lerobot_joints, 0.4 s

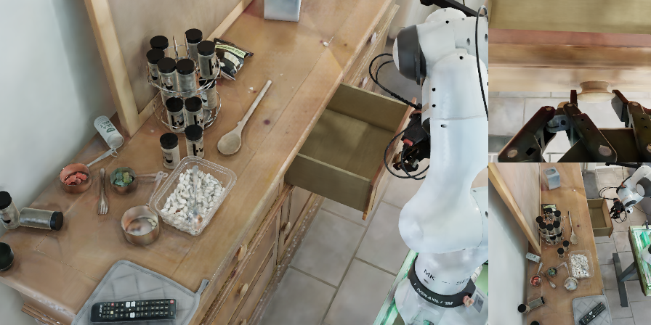R joints -48 42 -21 -127 95 139 23, 227 -456 99, 52 -2 -85, 7 -99 7, 45. Camera 20 768 1462, 33 -55 -77, -85 -52 0
{"j1.pos": -48.4, "j2.pos": 41.8, "j3.pos": -21.0, "j4.pos": -126.5, "j5.pos": 95.4, "j6.pos": 139.5, "j7.pos": 22.8, "grip.pos": 52}

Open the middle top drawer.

{"j1.pos": -49.1, "j2.pos": 41.1, "j3.pos": -21.7, "j4.pos": -127.9, "j5.pos": 94.6, "j6.pos": 140.4, "j7.pos": 22.1, "grip.pos": 90}
